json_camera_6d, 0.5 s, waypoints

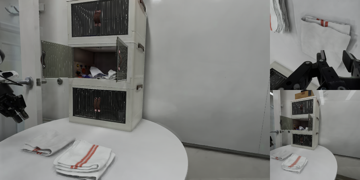R -495 125 583, 50 84 21, -86 45 22, 36. Camera 351, 4 -99 -11
{"arm": {"position": [-0.495, 0.125, 0.583], "rotation": [-0.094, 0.291, -0.952, -0.864, 0.452, 0.223], "gripper": 0.036}}

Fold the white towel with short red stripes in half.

{"arm": {"position": [-0.509, 0.185, 0.629], "rotation": [-0.055, 0.363, -0.930, -0.758, 0.591, 0.275], "gripper": 0.030}}
